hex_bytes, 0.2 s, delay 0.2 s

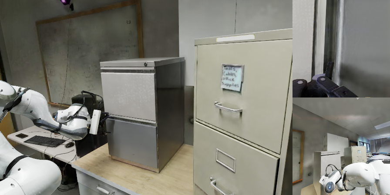R -242 451 1167, 71 40 58, -22 91 -35, 87. Camera 735, -1 23 97, 100 5 0

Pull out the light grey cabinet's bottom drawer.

801800809800800800006
